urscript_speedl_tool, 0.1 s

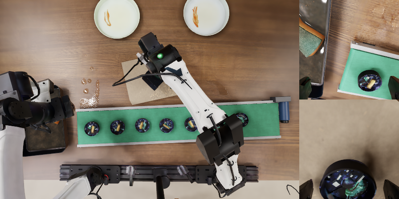R 38 725 105, 1 100 -2, 70 0 71, 78. L -301 611 -32, 0 100 -1, 95 0 31, 82. Camera 749, 0 100 1, 100 0 0

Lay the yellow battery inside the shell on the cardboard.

speedl(in_tool([0.017, 0.018, -0.195, -0.03, 0.21, 0.00]), a=5) # right
rq_move(43) # right
speedl(in_tool([0.000, 0.000, 0.000, 0.00, 0.00, 0.00]), a=5) # left
rq_move(30) # left
